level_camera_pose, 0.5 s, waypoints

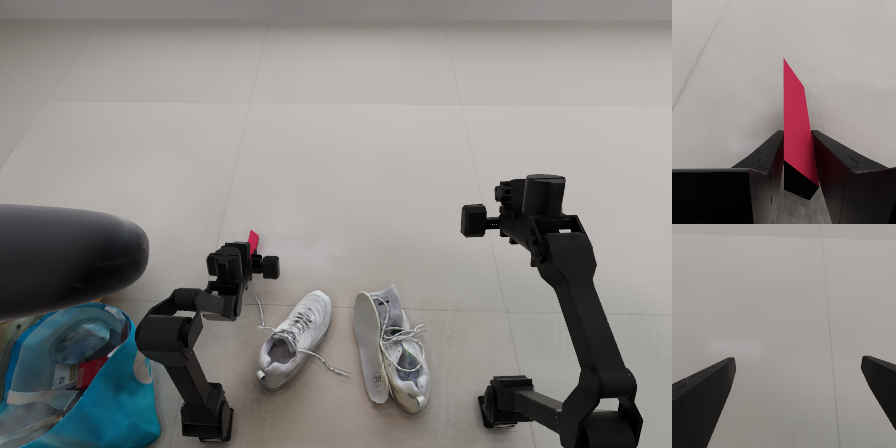R 328 669 459, -3 64 77, 100 0 5, 86. L -255 928 501, 5 51 86, 100 0 -6, 15. Camera 954, -1 84 54, 100 2 0
R582667365497564577600500505086 L436732375505551586600500494015

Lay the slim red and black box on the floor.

L436733375505552585600500494054
